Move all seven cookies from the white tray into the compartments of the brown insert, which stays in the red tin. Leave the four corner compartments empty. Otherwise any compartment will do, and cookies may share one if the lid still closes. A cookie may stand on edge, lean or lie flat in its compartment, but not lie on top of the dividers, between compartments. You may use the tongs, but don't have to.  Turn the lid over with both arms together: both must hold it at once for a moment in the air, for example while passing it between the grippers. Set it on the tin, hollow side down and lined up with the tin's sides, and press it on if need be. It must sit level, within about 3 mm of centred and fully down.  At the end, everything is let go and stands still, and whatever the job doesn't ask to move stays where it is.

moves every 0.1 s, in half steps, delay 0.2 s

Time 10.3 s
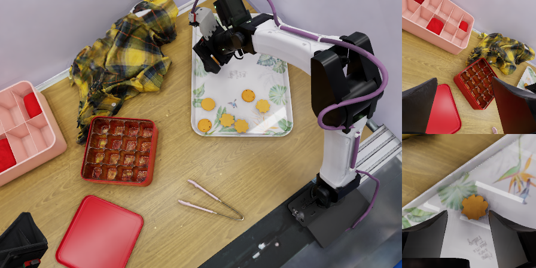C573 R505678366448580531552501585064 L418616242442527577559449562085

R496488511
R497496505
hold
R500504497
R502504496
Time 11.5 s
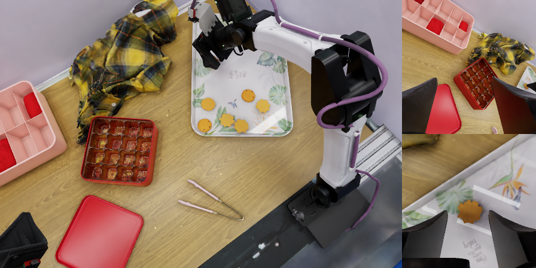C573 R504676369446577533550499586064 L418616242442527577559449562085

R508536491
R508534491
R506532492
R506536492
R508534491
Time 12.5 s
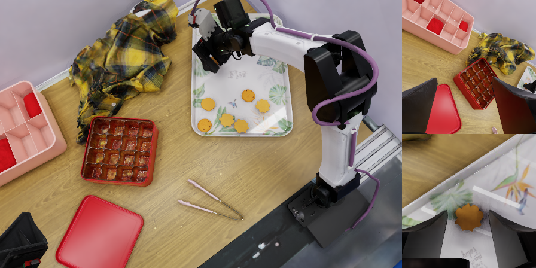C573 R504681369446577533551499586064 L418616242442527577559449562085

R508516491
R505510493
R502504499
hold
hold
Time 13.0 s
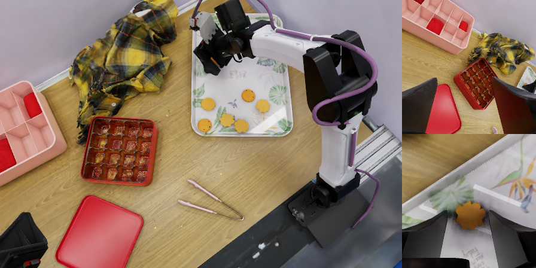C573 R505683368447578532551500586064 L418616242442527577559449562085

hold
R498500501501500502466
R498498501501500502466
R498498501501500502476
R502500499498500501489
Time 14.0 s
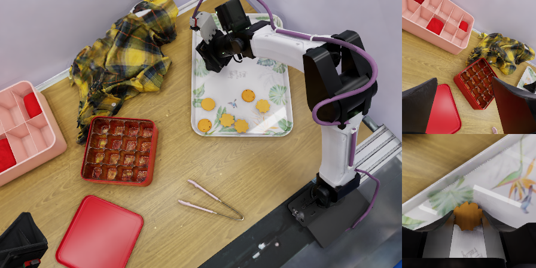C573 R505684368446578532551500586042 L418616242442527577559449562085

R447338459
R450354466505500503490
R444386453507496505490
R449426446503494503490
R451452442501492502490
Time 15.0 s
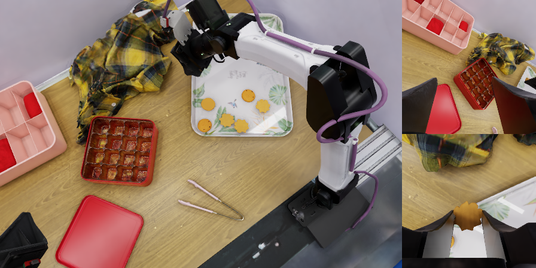C573 R487667353441578523540503592042 L418616242442527577559449562085

R444444461511498509490
R432440453510496512490
R441442464512498511490
R435440460510496512490
R433440465510498512490
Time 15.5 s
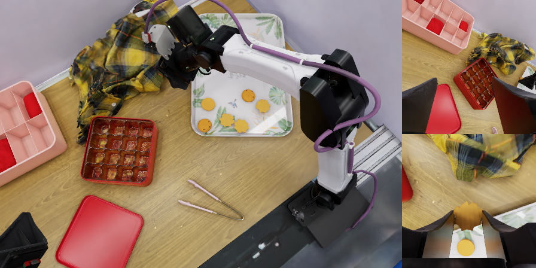C573 R477667342439577518533504594042 L418616242442527577559449562085

R422438461512496514490
R434442472510498512490
R429452466510496512490
R429464463508498509490
R421470456508496509490
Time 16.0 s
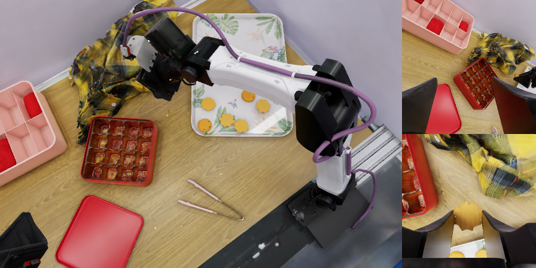C573 R466662332435574516526503596042 L418616242442527577559449562085

R435474466506498508490
R434472462505496509490
R432468463505498509490
R420464458506496510490
R436468465506498508490
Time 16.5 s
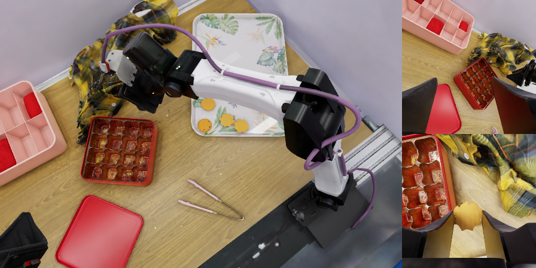C573 R456662323432572512520503598042 L418616242442527577559449562085

R436472455505496506490
R437476454505496506490
R429474450504496507490
R445478457
R444480453503496503490
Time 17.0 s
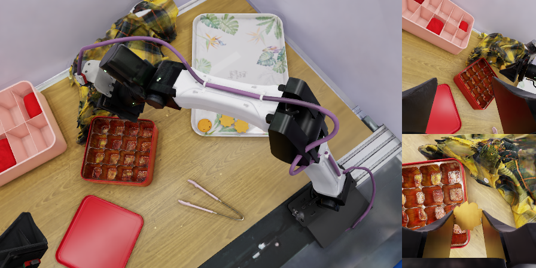C573 R442659315428568509513501599042 L418616242442527577559449562085

R444482453503494503490
R440480454502494506490
R451498455503496503490
R466512463
R475516474
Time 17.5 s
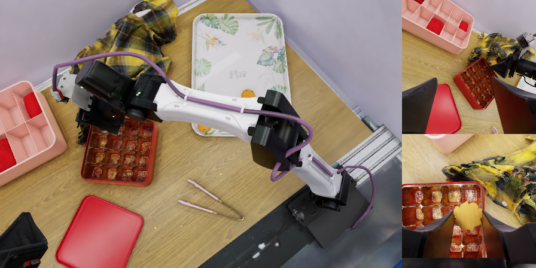C573 R432659307425566504507501600041 L418616242442527577559449562085

R477510485501506502490
R475498492504506505490
R474488494504506507490
R471482493505506509490
R469480492505506509490
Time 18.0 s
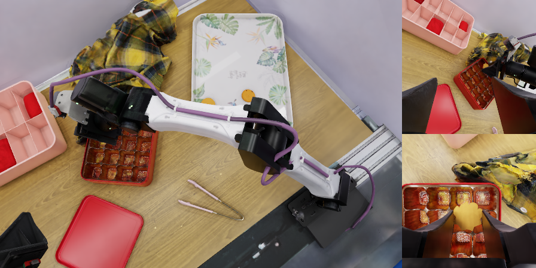C573 R430666302428569502504502600041 L418616242442527577559449562085

R469482492505506509490
R471482490505504509490
R475480492505506509490
R478474495505506509490
R479472500503506510490
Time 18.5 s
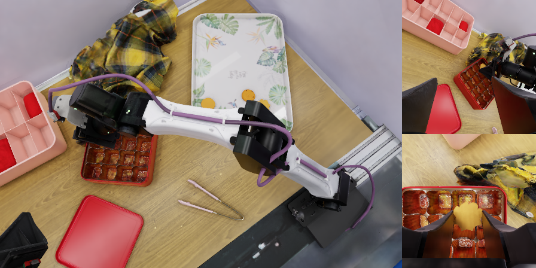C573 R428669300428569502504502600041 L418616242442527577559449562085

R482472500505506509490
R482472500504504507490
R484474500504504507490
R486476499504504507490
R490484498
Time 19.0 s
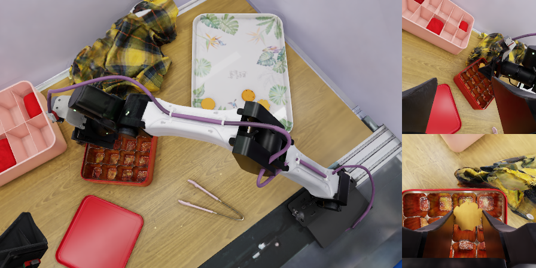C573 R426668300426567503505501600041 L418616242442527577559449562085

R496488498
R497490500
R500490503
R500490503
R500492503
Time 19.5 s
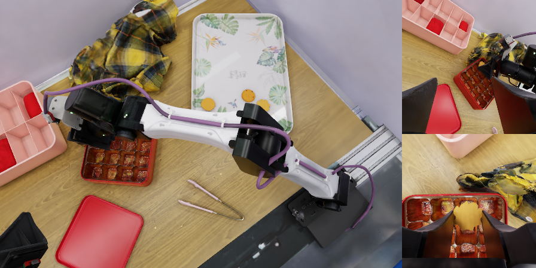C573 R425667299425566505507500600041 L418616242442527577559449562085

R500492503
R500492503
R500492503
R501492502
R501492502
R500492500
R500492500
R500492500
R501492502
R499500498
R497506497
R495512494
R495518494
R495524491499498498490
R497532490
R498532488
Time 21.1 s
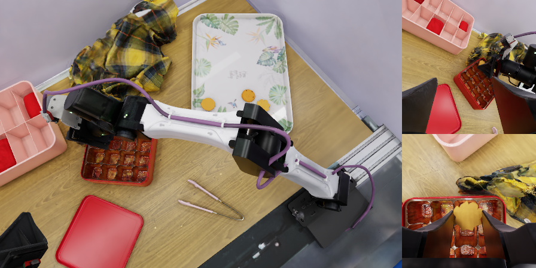C573 R424666300424565505507500600041 L418616242442527577559449562085

R499534490
R502536490498498494490
R502536490498498494490
R502536490499498493490
R502536490499498493490
R504536492499498493490
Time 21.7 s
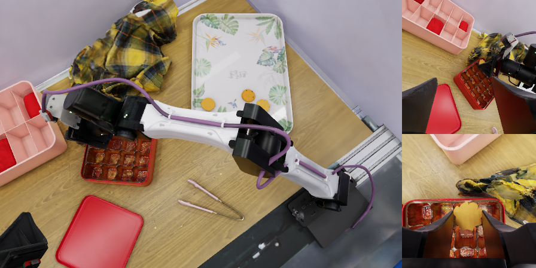C573 R423665300423564506507499600041 L418616242442527577559449562085

R505534493499500493490
R504528499498500494490
R506518500
R504508502
R504502502
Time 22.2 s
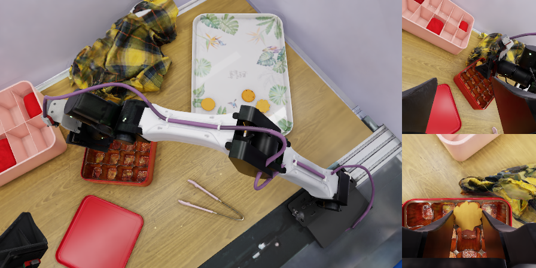C573 R423669298424565504506500600041 L418616242442527577559449562085

R503500503
R503500503
R503500503
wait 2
R503500500500500500515
R502500499500500500515
R502500499500500500512
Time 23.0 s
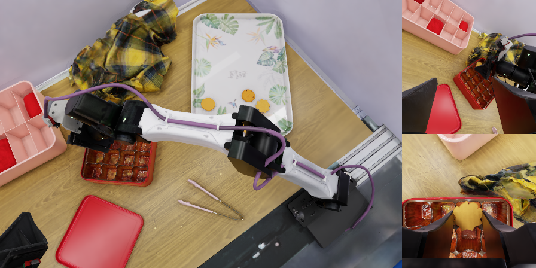C573 R424670298425566504506500600042 L418616242442527577559449562085

R500494500
R498494501
R498492501
R497490500
R523460512
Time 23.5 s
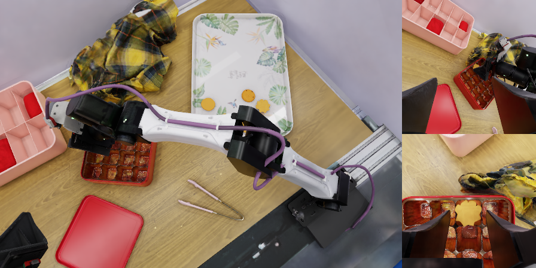C573 R424671298425567504506500600055 L418616242442527577559449562085

R549428521
R574430532500508500509
R580420545501514502509
R573428546503518503507
R571454544503518503500
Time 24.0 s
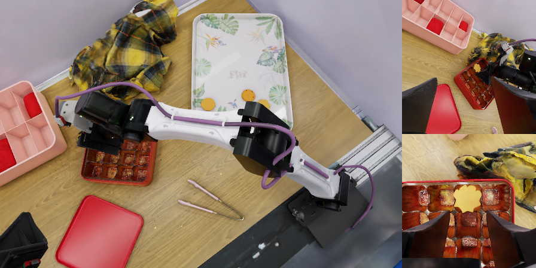C573 R434670300429570505509502600063 L418616242442527577559449562085

R575478542501518502500
R581488544502518499500
R556476542503514503500
R553464544505516506500
R556462547506516508500
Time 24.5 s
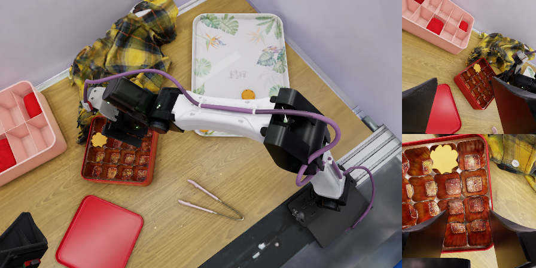C573 R450671306434575510518503598063 L418616242442527577559449562085

R575470549505518503500
R558470548505516503500
R560472549505516503500
R564480548504516502500
R580488545504516499500
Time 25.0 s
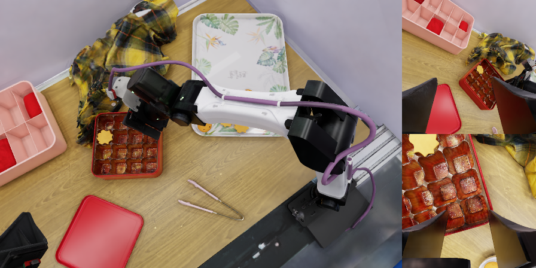C573 R461670312435575515525503597063 L418616242442527577559449562085

R562482539504514502500
R560478541507514502500
R566486541504514499500
R581494544505514496500
R569494538505512496500
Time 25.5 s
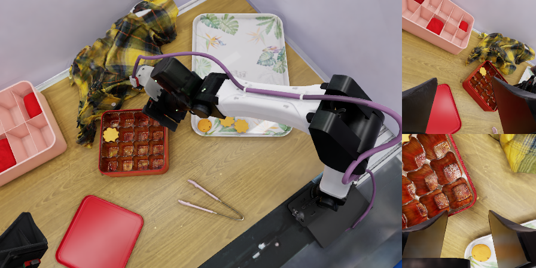C573 R473670318438576520534503594063 L418616242442527577559449562085

R569498538505510496500
R567498535506508498500
R572500536506508498500
R553492531507504499500
R540492529507500502500
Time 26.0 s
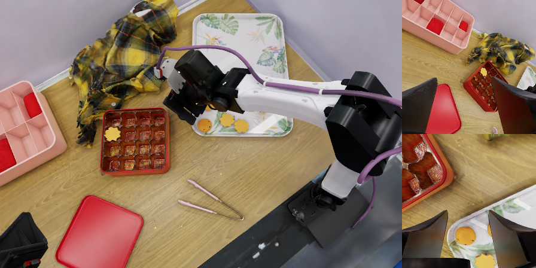C573 R488674324444579525543503590063 L418616242442527577559449562085

R528494524508496504500
R531502518507494505500
R530500520507494505500
R521494516507494505500
R512488514508492506500
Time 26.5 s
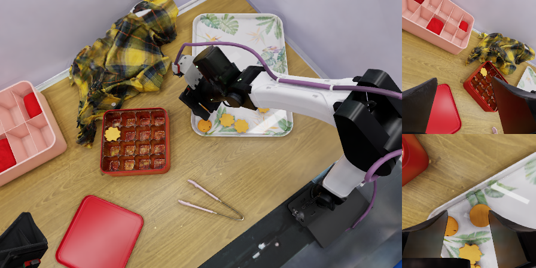C573 R499678329447580527548502588063 L418616242442527577559449562085

R508486512506492508500
R509488511505492506500
R510488512505494506500
R509488511504494505500
R506488508504494505500
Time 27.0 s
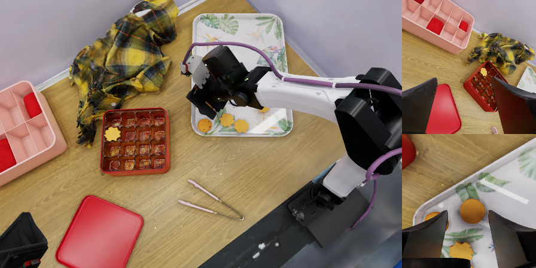C573 R502680331446580528547501588063 L418616242442527577559449562085

R501484504504492505500
R500484503504492505500
R498484501504494505500
R498484501504494505500
R498484501505494503500
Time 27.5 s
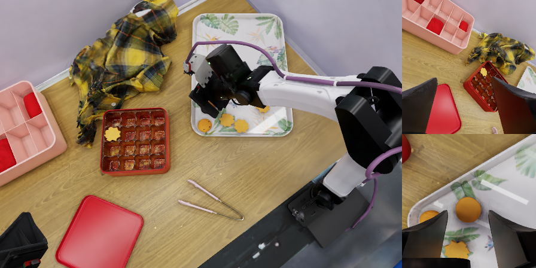C573 R503680332446579527547501588063 L418616242442527577559449562085

R497484503505496503500
R497488503
R498496501
hold
hold
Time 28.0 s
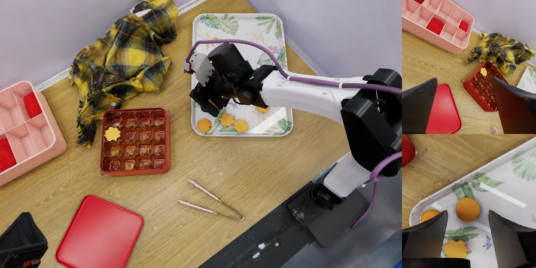C573 R502678332444578528545500589063 L418616242442527577559449562085

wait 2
R500512500
R498518501
R498524501
R498526501
R498532501
R500536500
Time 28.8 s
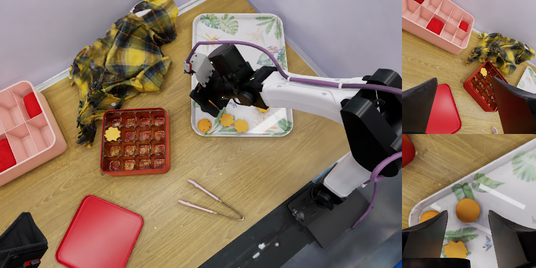C573 R502678332443577529544499590063 L418616242442527577559449562085

R500542500
R502538499495500497500
R502530499
R502524499
R502520499
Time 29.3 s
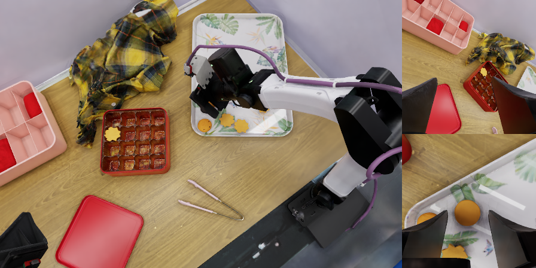C573 R502681332443577529544500590063 L418616242442527577559449562085

R502522499
R503522497
R503520497
R502512499
R500504500
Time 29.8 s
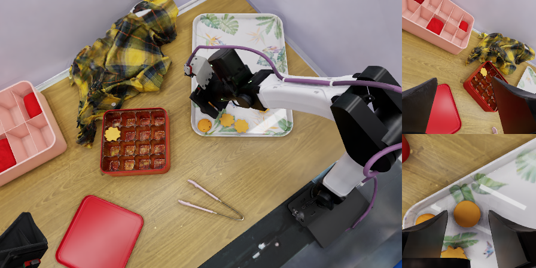C573 R502683332443577528544500590063 L418616242442527577559449562085

hold
hold
hold
R500500500500500500466
R500500500500500500466
R500500500500500500476
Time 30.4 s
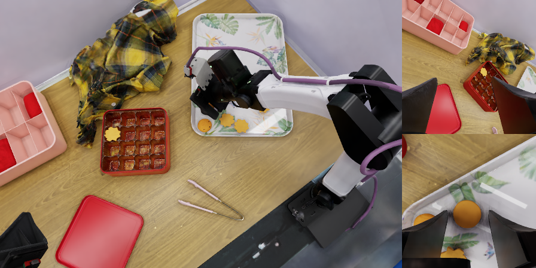C573 R502684332443578527544501590055 L418616242442527577559449562085

R500500500500500500489
R500500500500500500489
R500500500500500500489
R495456497
R489412493
R470376480
R448346473
R433366455505490506490
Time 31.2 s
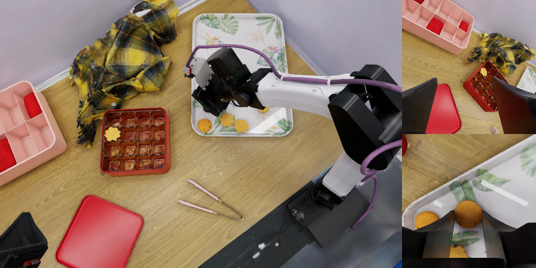C573 R502681332445579526544502590041 L418616242442527577559449562085

R434408440501482502490
R463456450497486497490
R463476450496486495490
R450482450499484498490
R432480445498480501490
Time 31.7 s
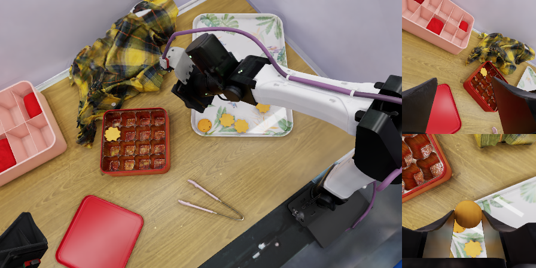C573 R490663325439576522535500594041 L418616242442527577559449562085

R419480438500478503490
R419480438500478503490
R420478442500478503490
R421478441498478504490
R420478439498478504490
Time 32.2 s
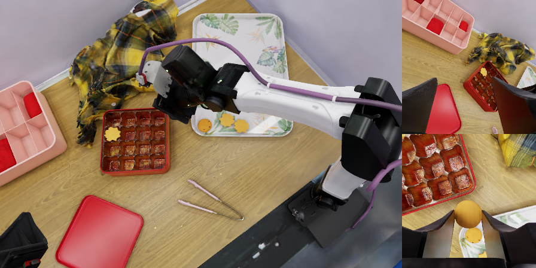C573 R477662316436575515523500597041 L418616242442527577559449562085

R423480440500478503490
R422478435501476504490
R422478435501474504490
R427478438501474504490
R428492440500474503490
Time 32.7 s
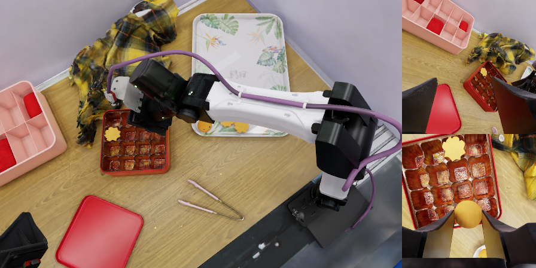C573 R460660305432573505508501600041 L418616242442527577559449562085

R434504443500476503490
R449508452500480500490
R465520462500486500490
R477520472501492502490
R480518480
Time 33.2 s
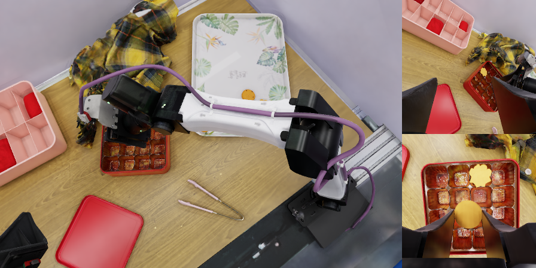C573 R449662297431573497496501600041 L418616242442527577559449562085

R480518483
R483522483
R487524482
R489522483
R490520485
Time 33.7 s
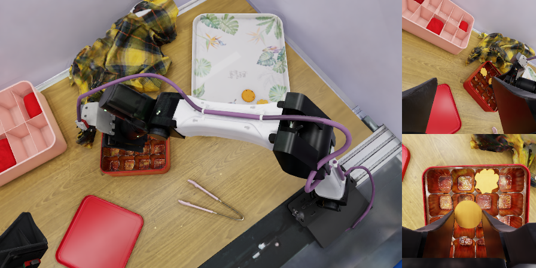C573 R447667295431572495494501600041 L418616242442527577559449562085

R490520485
R491520484
R493514485
R494508487
R495504488
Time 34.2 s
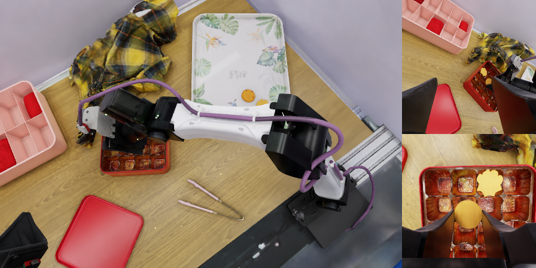C573 R446670295431572495493501600041 L418616242442527577559449562085

R497502490
R497502490
R497502490
R498502494
hold
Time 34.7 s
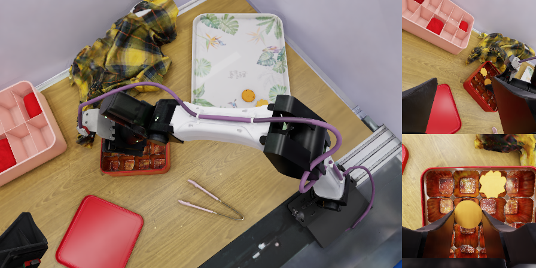C573 R445670294431572494492500600041 L418616242442527577559449562085

R501502504
R501502504
hold
hold
hold
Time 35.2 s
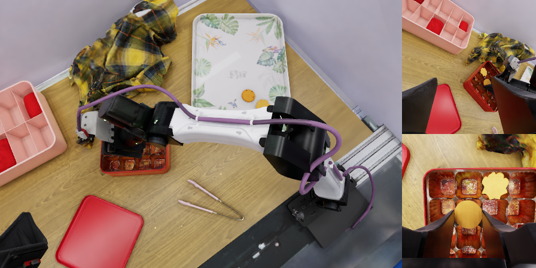C573 R445671293431572495492500600041 L418616242442527577559449562085

R501500502499500498514
R501500502499500498514
R501498502499500498512
hold
hold
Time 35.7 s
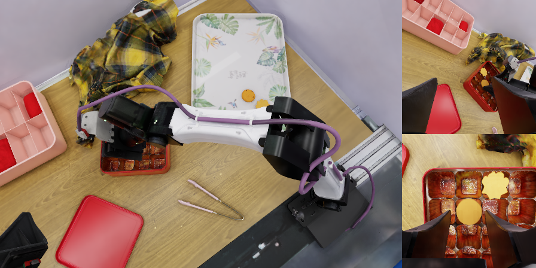C573 R445671293431572495493500600054 L418616242442527577559449562085

R500496500
R500496500
R521458506
R540418513
R565420524500508503509
R581418537502514506509
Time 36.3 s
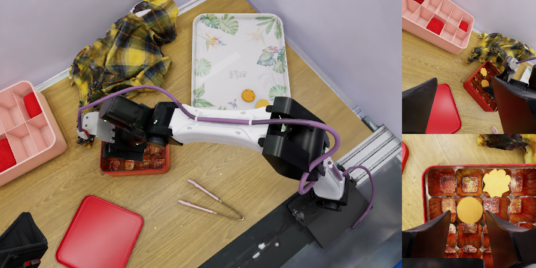C573 R446672293433574495493501600054 L418616242442527577559449562085

R578432534502516509507
R580460532502518506500
R580484532503518503500
R588494536503520503500
R565482534505516506500
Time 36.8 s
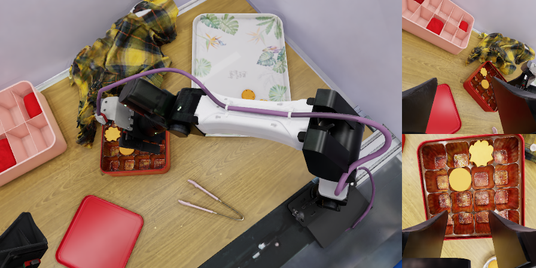C573 R460665298434575499501502600063 L418616242442527577559449562085

R559470539506516510500
R558466538508516512500
R576476538506518510500
R562478534506516508500
R561480535506516508500
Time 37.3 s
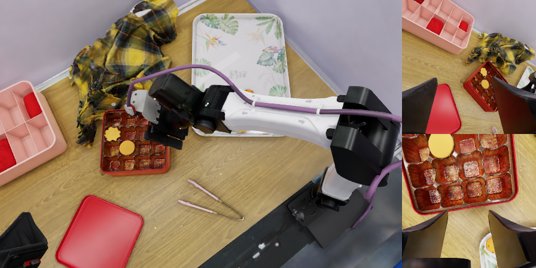C573 R475667303437577504511503599063 L418616242442527577559449562085

R564482535506516508500
R582490535505518506500
R567488533505514506500
R562484534506514508500
R563486531508512506500
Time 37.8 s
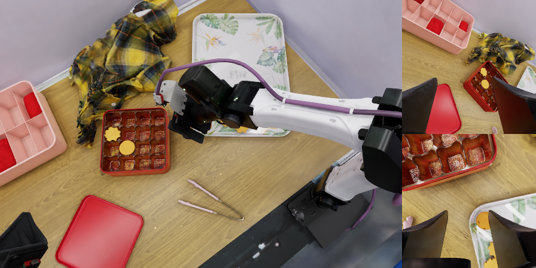C573 R490668308438578511522503598063 L418616242442527577559449562085

R581494531507514505500
R566492525507510505500
R564490527507508505500
R566494525507506505500
R583500527505510503500
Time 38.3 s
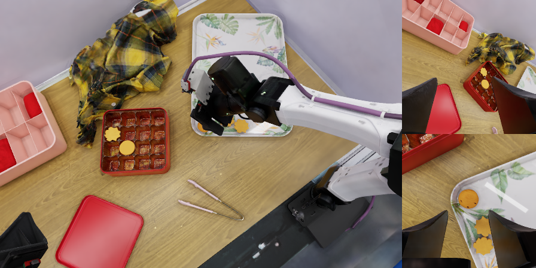C573 R504668315440578519534503594063 L418616242442527577559449562085

R566498520505506503500
R565496518505504503500
R567500517504504502500
R584508518503506500500
R571506513
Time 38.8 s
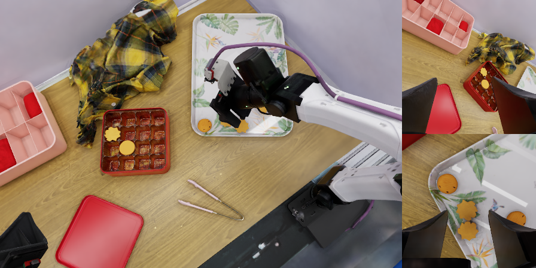C573 R517668321442577526543502590063 L418616242442527577559449562085

R567510509502502499500
R568516506502500499500
R572520507502500499500
R570524506
R552522503503492500500
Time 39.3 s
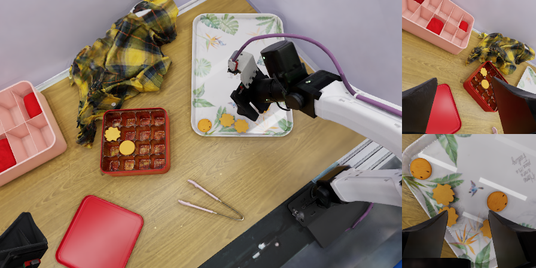C573 R532671327446578532552501585063 L418616242442527577559449562085

R540522498503490503500
R530518498503488503500
R523518496503488503500
R516514497503488503500
R513518494503490503500
